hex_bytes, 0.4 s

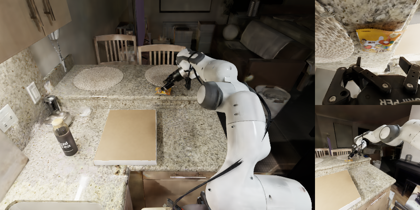R 34 642 1029, -73 67 13, -19 -1 -98, 88. Camera 807, 0 62 79, 100 0 0

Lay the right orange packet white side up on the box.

88D80088A800800800000
